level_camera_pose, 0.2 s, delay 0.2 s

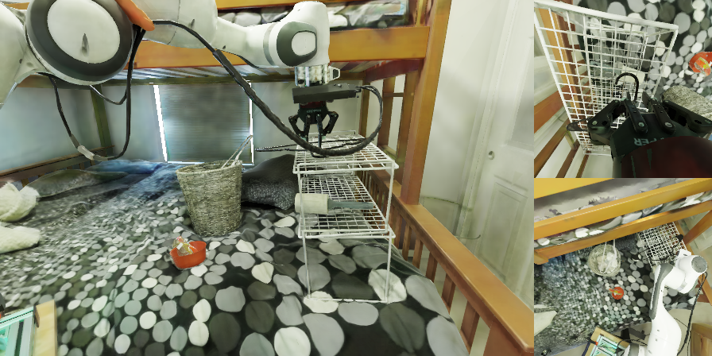R 134 138 757, 10 98 17, -100 9 3, 32. Camera 528, 0 30 95, 100 1 0
R534535439510598517400509503032

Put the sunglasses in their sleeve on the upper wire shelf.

R511529430517597518407509536062
